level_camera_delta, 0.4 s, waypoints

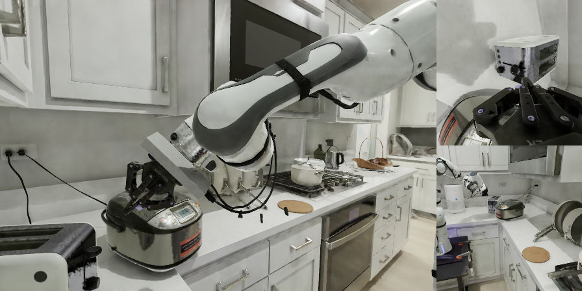R -189 173 438, -69 72 -2, -72 -69 -2, 0. Camera 431, 0 8 100, 100 -1 0

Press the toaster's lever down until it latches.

R494496500500501501499
